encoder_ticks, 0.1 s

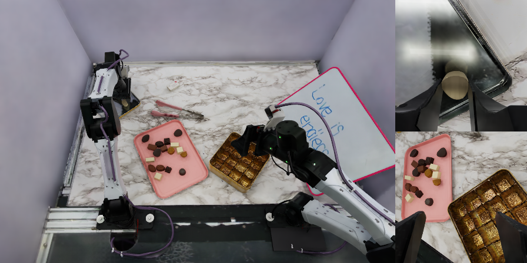R joints 38 44 40 -23 0 28, 212 -119 209, 71 55 -45, 37 -83 -43, 88. L joints 7 142 126 -55 1 4, 520 373 24, 31 2 -95, 5 -100 -1, 31. Camera -176 45 953, 50 0 -87, -1 -100 0
2477,2547,2506,1789,2053,2370,88,2126,3666,3482,1423,2065,2097,31

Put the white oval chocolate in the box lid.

2477,2547,2506,1789,2053,2370,88,2126,3663,3486,1424,2065,2096,20
